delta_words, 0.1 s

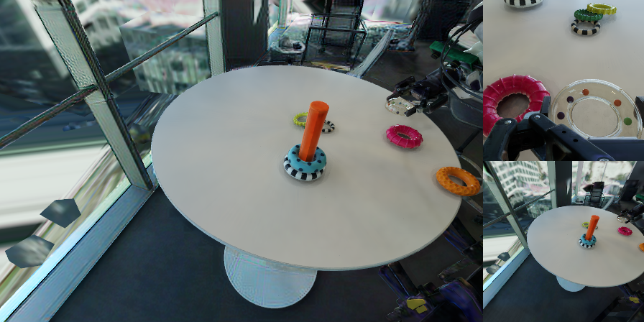R 490 412 646, -83 51 -22, -23 3 97, 83. Camera 465, 0 71 70, 100 0 0

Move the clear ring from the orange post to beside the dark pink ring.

R right 2 down 23 away 11 tipaway 1 tipleft 1 close 40
